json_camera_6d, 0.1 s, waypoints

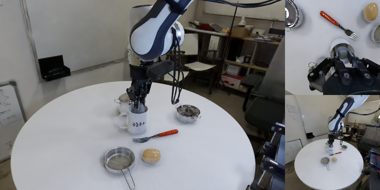R -11 37 736, -2 89 46, -58 36 -73, 31. Camera 489, 5 -89 -46
{"arm": {"position": [-0.011, 0.037, 0.736], "rotation": [0.818, 0.278, -0.504, -0.575, 0.363, -0.733], "gripper": 0.031}}

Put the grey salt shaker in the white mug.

{"arm": {"position": [-0.018, 0.064, 0.752], "rotation": [0.813, 0.304, -0.496, -0.580, 0.350, -0.736], "gripper": 0.000}}
